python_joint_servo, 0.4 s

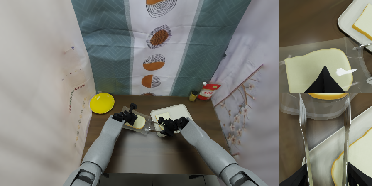R joints -14 -20 34 58 16 -13 45, 534 -115 50, 19 49 -85, 93 -36 0, 57. L joints 14 10 -22 -54 1 21 29, 616 80 83, 46 -51 -73, -62 -77 15, 0. Torso joints -30. Base. Camera 159 59 1003, 59 -1 -81, -1 -100 1
right.servo_j([-0.242, -0.342, 0.592, 1.017, 0.282, -0.228, 0.784])
right.gripper.move(0.057)
left.servo_j([0.242, 0.171, -0.378, -0.950, 0.012, 0.359, 0.514])
left.gripper.move(0.000)
torso.move(-0.030)
base.move(0.000, 0.000, 0.000)

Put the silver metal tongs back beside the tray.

right.servo_j([-0.223, -0.365, 0.582, 1.076, 0.273, -0.252, 0.803])
right.gripper.move(0.056)
base.move(0.000, 0.000, 0.001)
